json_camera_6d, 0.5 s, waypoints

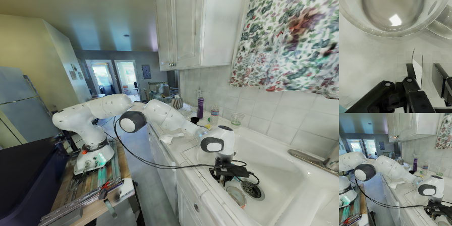R 301 411 555, 5 98 20, -98 2 18, 26. Camera 656, -6 -92 -39
{"arm": {"position": [0.301, 0.411, 0.555], "rotation": [-0.175, 0.207, -0.963, -0.983, 0.017, 0.182], "gripper": 0.026}}

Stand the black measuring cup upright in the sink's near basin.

{"arm": {"position": [0.289, 0.233, 0.481], "rotation": [-0.276, 0.238, -0.931, -0.960, -0.015, 0.281], "gripper": 0.026}}
